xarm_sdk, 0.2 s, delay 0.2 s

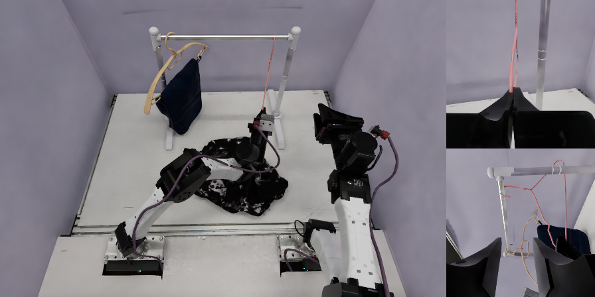R 311 -305 382, 100 -5 -2, -2 0 -100, 40. L 417 -158 274, 89 -19 42, -21 -98 1, 4. Camera -164 -16 933, 54 0 -84, -1 -100 -1
right.set_servo_cartesian([310.5, -304.9, 382.1, -91.2, 0.2, -93.0])
right.set_gripper_position(363)
left.set_servo_cartesian([417.3, -158.3, 273.9, 1.4, -65.0, 166.3])
left.set_gripper_position(34)

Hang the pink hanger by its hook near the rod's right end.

right.set_servo_cartesian([310.5, -304.9, 382.2, -91.2, 0.4, -93.0])
right.set_gripper_position(366)
left.set_servo_cartesian([417.4, -158.7, 274.2, 1.4, -65.0, 166.2])
left.set_gripper_position(398)
